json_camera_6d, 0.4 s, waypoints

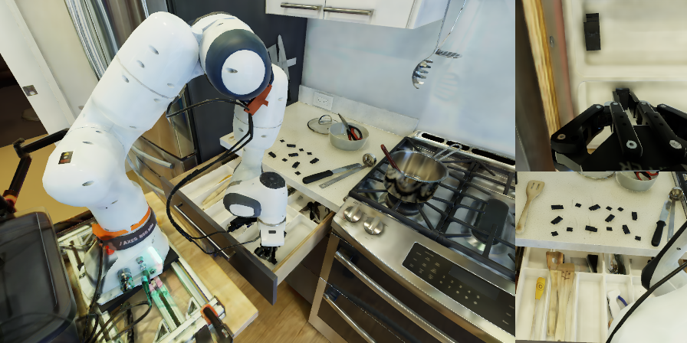R 44 294 873, 2 80 60, 71 -43 55, 18. Camera 638, -1 -79 -62
{"arm": {"position": [0.044, 0.294, 0.873], "rotation": [-0.700, -0.421, 0.577, 0.714, -0.431, 0.552], "gripper": 0.018}}

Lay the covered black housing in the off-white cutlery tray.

{"arm": {"position": [0.044, 0.294, 0.881], "rotation": [-0.712, -0.429, 0.556, 0.702, -0.443, 0.557], "gripper": 0.000}}
